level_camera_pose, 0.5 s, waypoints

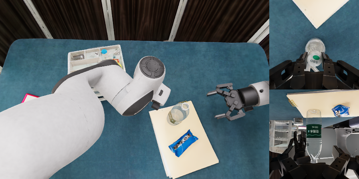R 318 714 213, -95 26 -19, 19 0 -98, 85. L 30 759 253, -6 100 6, -46 2 -89, 30. Camera 857, 1 93 36, 100 -1 0
R580679303405526481519500402085 L508690313494600506454502411030

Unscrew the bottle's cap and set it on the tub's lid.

R579679303405526481519500402085 L507696313494600506454502411000
